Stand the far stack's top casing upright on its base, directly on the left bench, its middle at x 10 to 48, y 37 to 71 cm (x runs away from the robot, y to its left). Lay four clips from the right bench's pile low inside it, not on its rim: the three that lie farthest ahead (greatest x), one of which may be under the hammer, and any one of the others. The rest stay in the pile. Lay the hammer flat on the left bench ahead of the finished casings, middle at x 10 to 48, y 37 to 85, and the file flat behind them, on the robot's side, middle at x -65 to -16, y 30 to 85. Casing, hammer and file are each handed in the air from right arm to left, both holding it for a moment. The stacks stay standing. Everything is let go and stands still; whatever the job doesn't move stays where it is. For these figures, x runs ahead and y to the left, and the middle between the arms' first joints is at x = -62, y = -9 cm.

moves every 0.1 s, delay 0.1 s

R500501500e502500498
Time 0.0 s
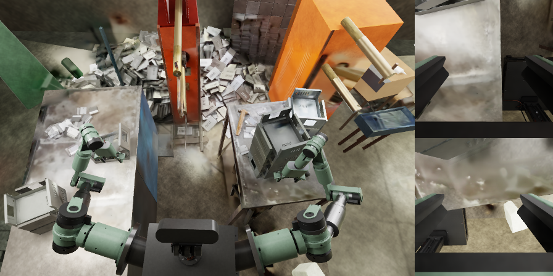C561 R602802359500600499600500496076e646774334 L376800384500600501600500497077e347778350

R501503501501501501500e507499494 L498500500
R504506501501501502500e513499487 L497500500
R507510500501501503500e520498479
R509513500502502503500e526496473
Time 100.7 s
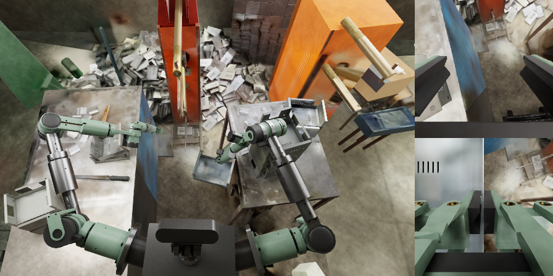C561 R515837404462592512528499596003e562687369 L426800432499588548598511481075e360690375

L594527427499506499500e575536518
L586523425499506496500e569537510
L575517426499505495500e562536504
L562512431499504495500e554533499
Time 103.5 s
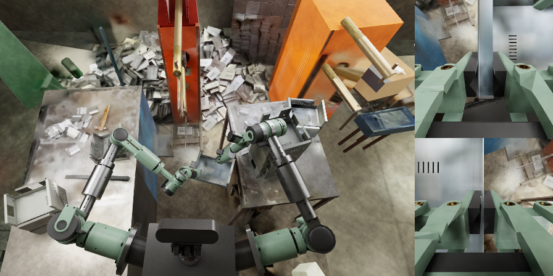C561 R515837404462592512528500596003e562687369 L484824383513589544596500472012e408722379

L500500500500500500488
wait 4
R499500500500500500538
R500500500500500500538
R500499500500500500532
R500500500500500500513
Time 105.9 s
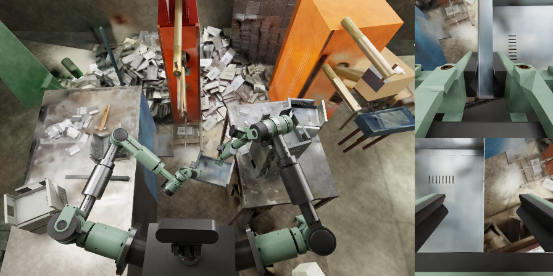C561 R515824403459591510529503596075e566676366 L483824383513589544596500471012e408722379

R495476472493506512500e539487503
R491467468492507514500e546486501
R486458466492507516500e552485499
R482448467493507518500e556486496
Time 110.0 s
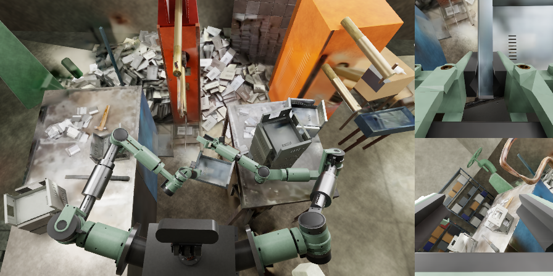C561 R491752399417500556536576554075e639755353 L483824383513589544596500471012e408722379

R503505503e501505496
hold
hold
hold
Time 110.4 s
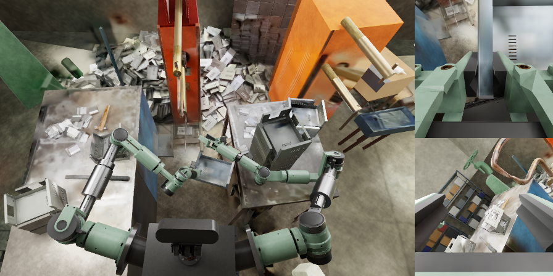C561 R493754401418501558537577552075e638759351 L483824383513589544596500471012e408722379

hold
R498498505501501500500e497503500
R493495520505504501500e485516499
R489493540508509502500e470533496
R489494556509514502500e456548490
R495501570508519501500e444556482
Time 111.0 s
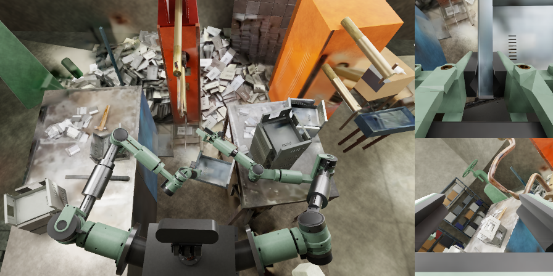C561 R490752413424494565542573555075e630768350 L483824383513589544596500471012e408722379

R506516579504523500500e435559473
R519537580499526497500e429556464
R530562573493527494500e427549456
R536585559487526492500e428540453
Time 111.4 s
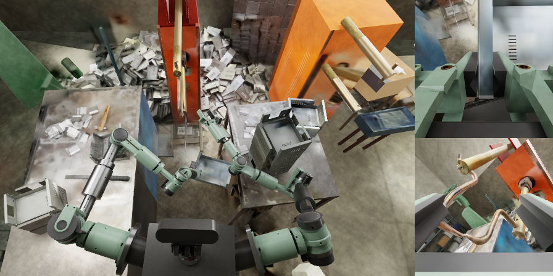C561 R496762446451494587562567540075e603790339 L483824383513589544596500471012e408722379

R537598539484522491500e435529453
R532598519483516492500e446519458
R523584505485511493500e459511467
R512553499490507496500e474505480
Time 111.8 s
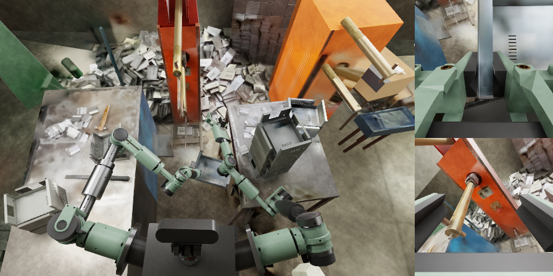C561 R511800460478519596578562505075e579802322 L483824383513589544596500471012e408722379

R504520498496503499500e490501493
R500503499
hold
hold
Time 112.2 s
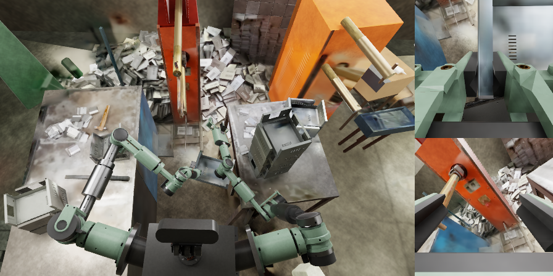C561 R513810459483525595579561498075e573803319 L483824383513589544596500471012e408722379

hold
R505500505500500499500e501499503
R518501518500503495500e497496509
R536502535500506490500e492491516
R552503548500508486500e487487523
R564504553498510484500e484482528
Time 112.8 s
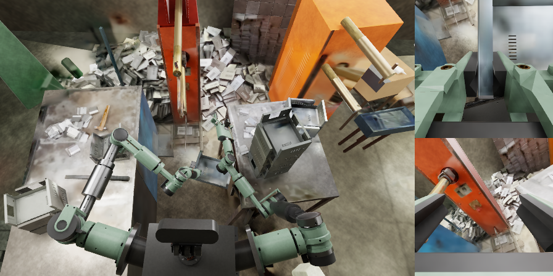C561 R524811469491527596585552493075e571800323 L483824383513589544596500471012e408722379

R572508553495511482500e482478532
R572513549493510482500e480473535
R567519541490508484500e480470535
R556525531487505486500e481467534
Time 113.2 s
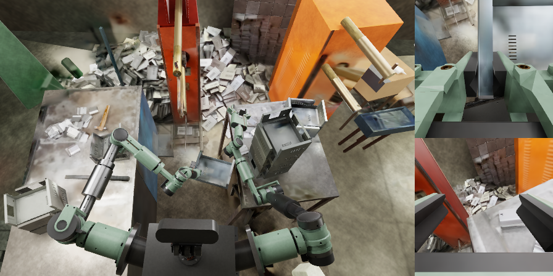C561 R555817490513535593594525477075e564790336 L483824383513589544596500471012e408722379

R541529521486502489500e482466532
R524531512486500492500e483465529
R507530506486497495500e485466525
R493527502488495497500e487469521
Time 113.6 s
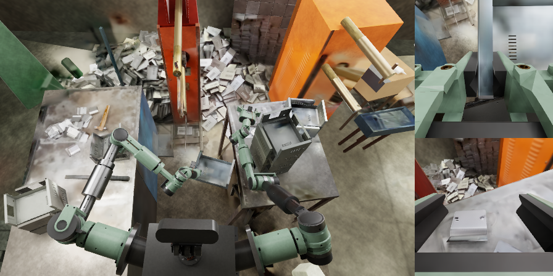C561 R571830497522551583596504473075e557777349 L483824383513589544596500471012e408722379

R485521499490495499500e490474516
R483515498493495500500e493481511
R488506499496497501500e495489506
R495502499e498496502
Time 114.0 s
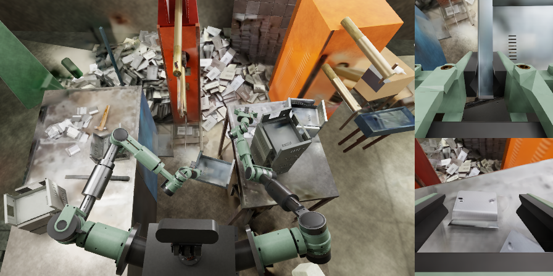C561 R566838496517561577598499479075e554767356 L483824383513589544596500471012e408722379

hold
hold
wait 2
R498502501502498499500
R497504502505496499500
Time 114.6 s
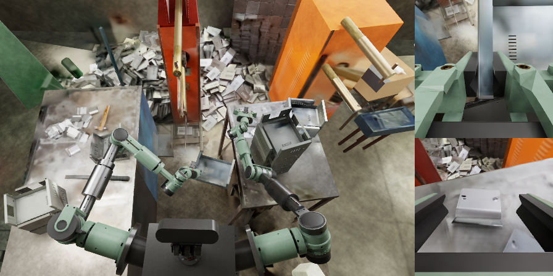C561 R565838497516562577598500480075e554767356 L483824383513589544596500471012e408722379

R497506501505496499500
R496505501504496499500
R498507501503498499500
R500511500
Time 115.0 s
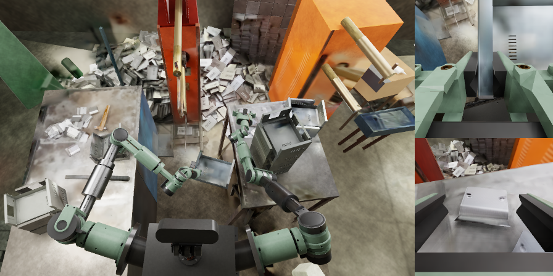C561 R563840497512557582599500485075e555771354 L483824383513589544596500471012e408722379

R501511500
R501509500
R501504500500499499495
R501501500499500499495
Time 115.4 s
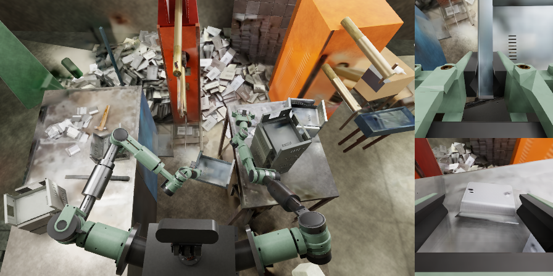C561 R562843498512555583599500486075e558772354 L483824383513589544596500471012e408722379

R501500499499500500495
R500498500500499500494
R501501499500501501494e504503499
R500501499500500500494e505502500
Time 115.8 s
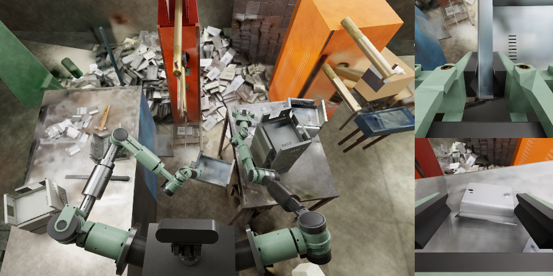C561 R562842498511555582599500486070e558772354 L483824383513589544596500471012e408722379

R502501499500500499494
R501501499500500500494
R500501499499500499494
R500502499499500500494
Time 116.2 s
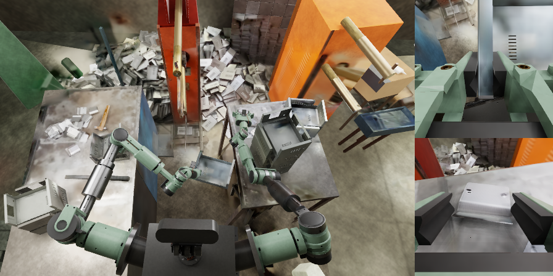C561 R562842498511555583599500487063e559772354 L483824383513589544596500471012e408722379

R501501500500500500494
R501501499500500500495
R501502499500500499495
R501494499500500500507
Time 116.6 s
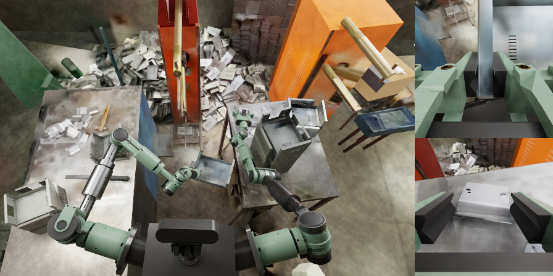C561 R562842498511555583599500487062e558772354 L483824383513589544596500471012e408722379

R501486499
R500479499
R498472500
R498483500
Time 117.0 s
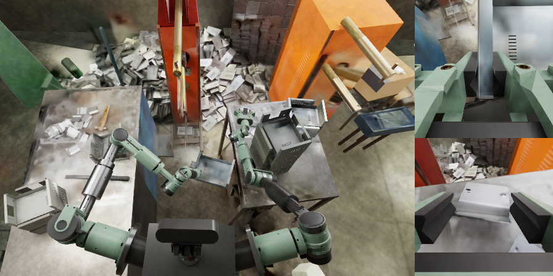C561 R564836497512556582599497487062e555772352 L483824383513589544596500471012e408722379

R497496500e503502499
Re505503500
hold
hold
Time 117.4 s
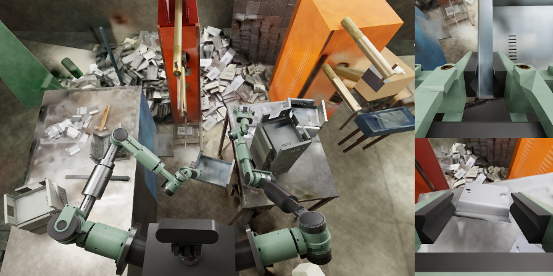C561 R562834497512556582599499487062e553772351 L483824383513589544596500471012e408722379

hold
R501498500500501500500e501501499
R505495498500502499500e502504497
R509490495500503498500e503509493
R509485491501505499500e505514489
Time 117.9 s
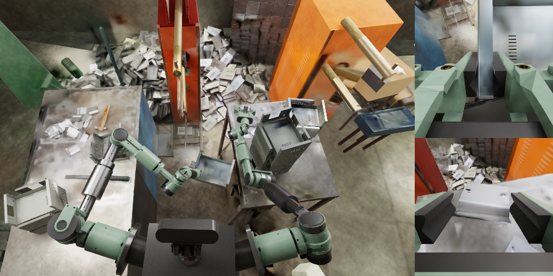C561 R564832496514556582599498484062e554774350 L483824383513589544596500471012e408722379

R506481487502506499500e507518486
R499479482502505499500e508521483
R490477475502504500500e510523480
R479478467503504502500e512525477
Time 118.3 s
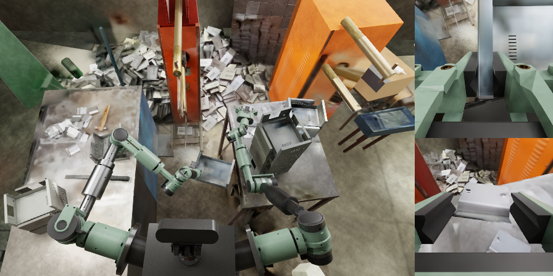C561 R565823490521553582597498476062e556781344 L483824383513589544596500471012e408722379

R467481458502502504500e514526475
R457485448501500506500e515525473
R449491438500499508500e516524472
R444499427498497509500e516523471
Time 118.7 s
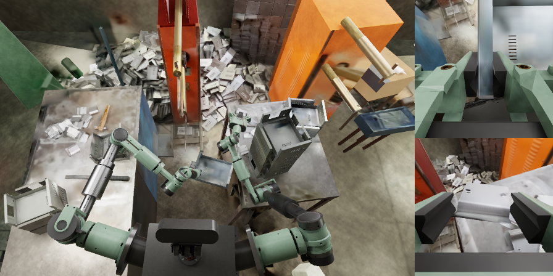C561 R550814472520552583596506473062e562791334 L483824383513589544596500471012e408722379

R443504418496495509500e517521471
R446510411493494509500e517519472
R451513408492494509500e516516473
R458514408491494509500e516514474
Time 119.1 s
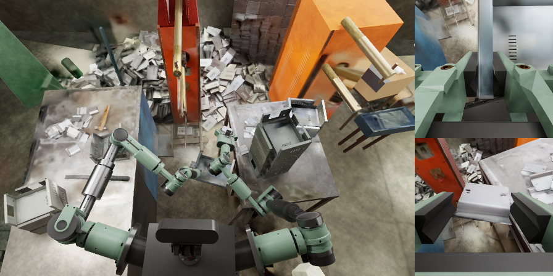C561 R527815438507559580596518478062e568800322 L483824383513589544596500471012e408722379

R467514412491493508500e515512477
R476513421491494506500e514510480
R484511433492495504500e510507484
R489507450494496503500e508505488
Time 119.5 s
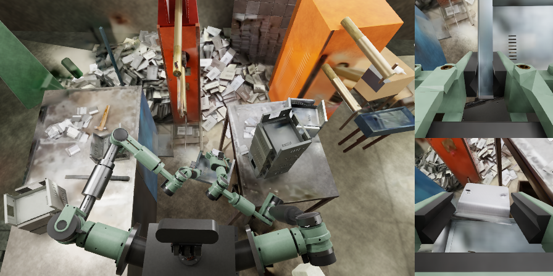C561 R513820404494569572595527483062e574804313 L483824383513589544596500471012e408722379

R494505470496497502500e505503493
R498502489e502501497
R500501497
hold
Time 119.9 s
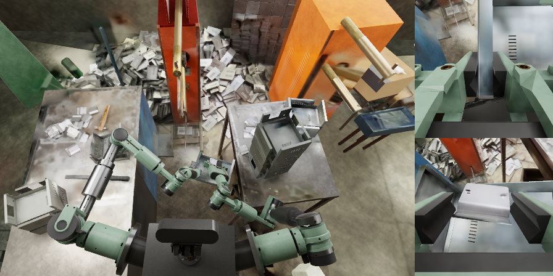C561 R510822393489572569595529485062e576806310 L483824383513589544596500471012e408722379

R499501499
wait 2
R500507499501500498500
R501512499502500497500
R501514499502500496500
R501510500501500497500
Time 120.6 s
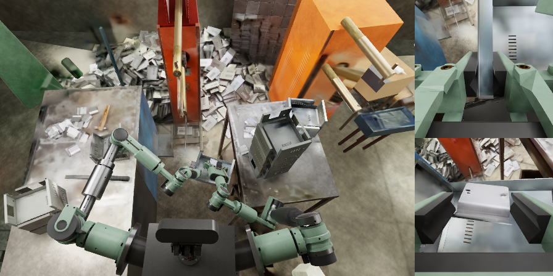C561 R511825393492571570595526485062e576806308 L483824383513589544596500471012e408722379

R501510500501500498500
R501512500502500497500e500502491
R501514499502500496500e500502491
R501510500501501497500
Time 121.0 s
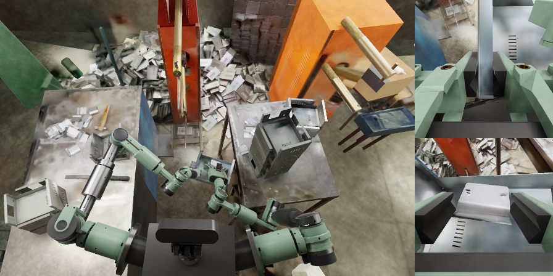C561 R512830393496570572596522485062e578807306 L483824383513589544596500471012e408722379

R501509500501500497500
R501512500502500497500
R501515500503500496500
R501510499502500497500
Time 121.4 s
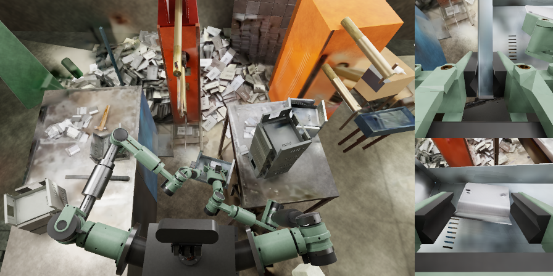C561 R512834393499568573597518485062e578807305 L483824383513589544596500471012e408722379

R500503499500500499514
R500501500500500500511
R499501500500500500509
hold
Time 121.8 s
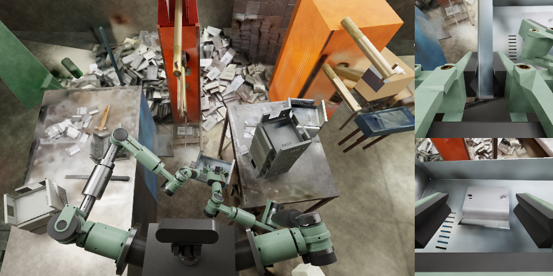C561 R512836393500567574598516485071e578807304 L483824383513589544596500471012e408722379

hold
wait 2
R499482504496500506500
R498465508493499512500
R498464523498498509500
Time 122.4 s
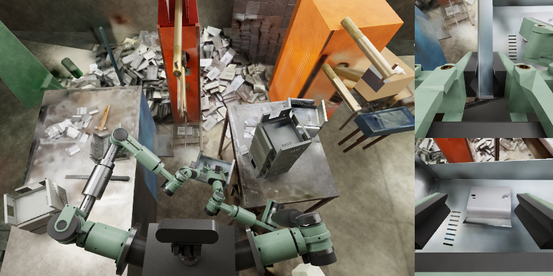C561 R511832393495570571597521485071e578807306 L483824383513589544596500471012e408722379

R500472534503496503500
R501484527503497501500
R501493514502499500500e497500500
R500497508e494502493
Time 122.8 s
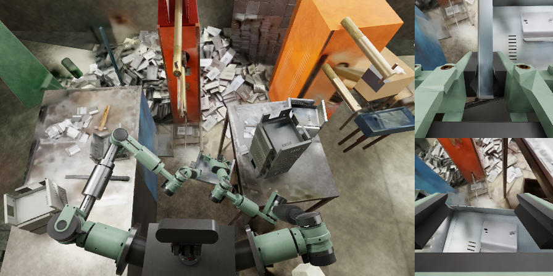C561 R512821404489568572596527489071e578805314 L483824383513589544596500471012e408722379

R499498507501499500500
R500498507
R501499506501499499500
R500499505e495501494
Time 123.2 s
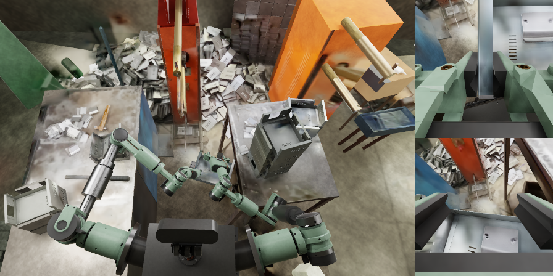C561 R512821407489567573596526491071e577805313 L483824383513589544596500471012e408722379

R500498505501500500500e494502492
R500499504501500500500
R500499504
R500499504
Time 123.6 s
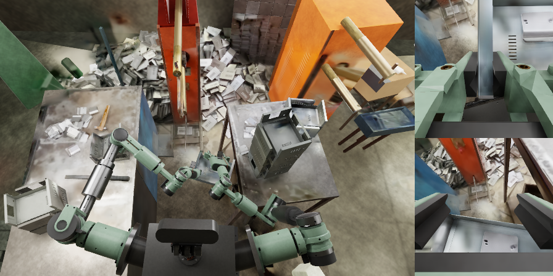C561 R512821409489567574596525492071e576805312 L483824383513589544596500471012e408722379

R500499503501500500500
R500499503e497502494
R500499503e496501494
R500499502500499500500
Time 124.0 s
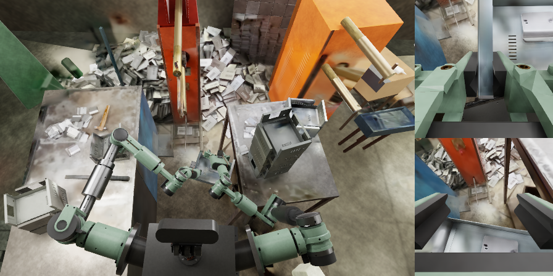C561 R512820410489566574597525492071e576805312 L483824383513589544596500471012e408722379

R500500502
R500500502
R500499502
R500499503501500500500e497501496
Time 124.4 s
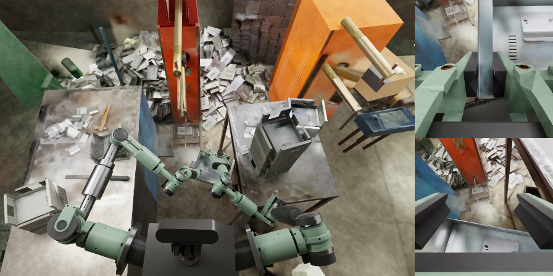C561 R512820411488566574597525493071e575805312 L483824383513589544596500471012e408722379

R500499503e497501495
R500500502
R500499502501500499500
R500499502
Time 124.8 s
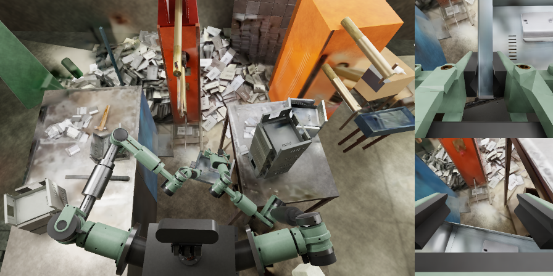C561 R513820412489565575597525493071e575805311 L483824383513589544596500471012e408722379

hold
hold
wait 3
R503500507e501499503
R512499526503504498500e498497508
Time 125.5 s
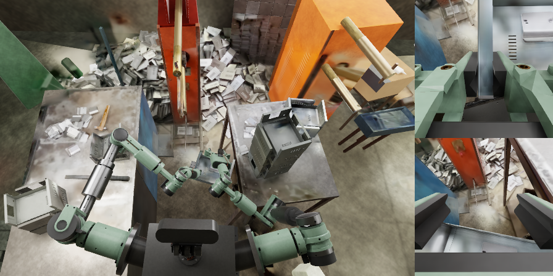C561 R513819413489565575597524493071e575805312 L483824383513589544596500471012e408722379

R525497549505509497500e493494515
R538495567507512495500e489490521
R548494576507514494500e487487526
R554495577507515494500e485484528
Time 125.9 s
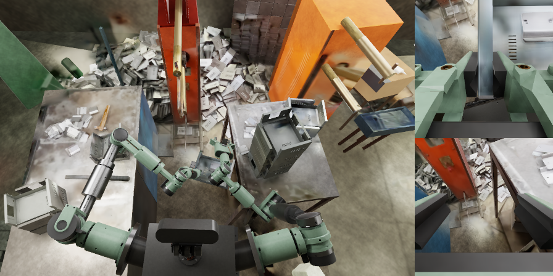C561 R525819435503559580597519483071e572802318 L483824383513589544596500471012e408722379

R557495574506514494500e485482529
R555498566504512494500e486481529
R549500554502510495500e487481526
R540503541501507496500e489483521
